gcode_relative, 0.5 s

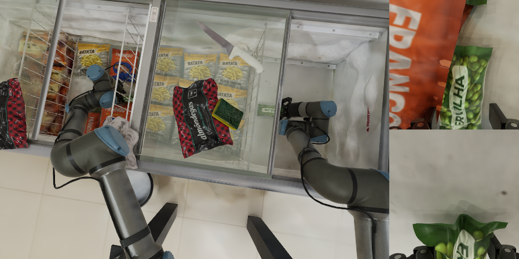R 742 -255 24, 2 54 -84, -100 -1 -3, 56. L 701 602 63, -13 -8 -99, 95 29 -15, 62. Camera 462 83 1343, 9 7 -99, 14 -99 -6

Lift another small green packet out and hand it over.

T1 G91 G1 X0.0 Y0.0 Z-2.0 A0.0 B0.0 C0.0 S16.0
T2 G91 G1 X-0.6 Y0.3 Z-3.7 A0.0 B0.0 C0.0 S61.0
